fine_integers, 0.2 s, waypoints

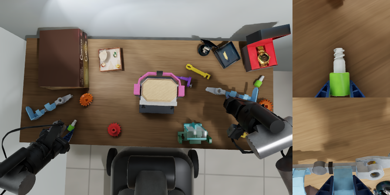R 346 -292 87, 40 3 -92, 21 97 12, 22. L 205 357 16, 47 -27 -84, -51 -86 -1, 20. Camera 292 5 858, 6 4 -100, 1 -100 -4
34573,-29229,8684,3179,27170,1109,2176,20478,35660,1641,27791,-7741,8204,2030

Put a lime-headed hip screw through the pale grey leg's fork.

34589,-29216,8679,3175,27167,1110,856,20356,35665,2962,27805,-7702,8185,612
